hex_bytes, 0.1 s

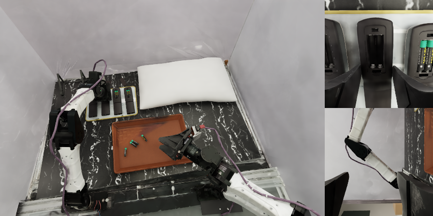R -3 688 255, -80 2 60, 1 100 -2, 82. L -354 890 609, -8 83 54, 99 0 15, 49. Camera 917, -1 85 52, 100 1 0

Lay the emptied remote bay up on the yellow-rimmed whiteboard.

80080080080080080016380080080080080080045D
